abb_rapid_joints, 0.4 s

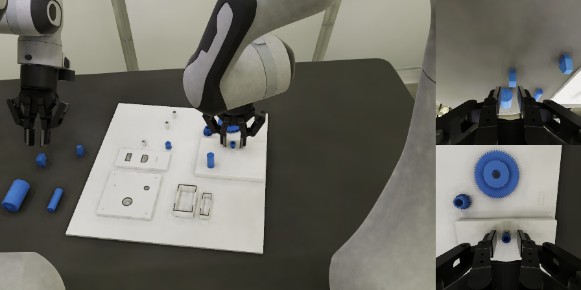R joints 17 15 -1 -143 0 158 -14, 454 -124 43, 0 0 -100, -26 -96 0, 30. L joints 6 43 -7 -90 15 92 -37, 512 303 60, -65 18 -74, -25 -97 -1, 24. Camera -151 5 702, 67 -10 -74, -15 -99 0
T_ROB_R: MoveAbsJ [16.7,14.9,-0.9,-142.7,0.1,157.6,-14.2], vmax, fine, tool0;
T_ROB_R: g_MoveTo 29.5;
T_ROB_L: MoveAbsJ [6.5,43.4,-6.8,-90.4,14.6,91.6,-37.0], vmax, fine, tool0;
T_ROB_L: g_MoveTo 23.9;

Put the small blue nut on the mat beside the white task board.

T_ROB_R: g_MoveTo 29.6;
T_ROB_L: MoveAbsJ [6.7,41.5,-7.1,-92.4,14.0,91.9,-36.2], vmax, fine, tool0;
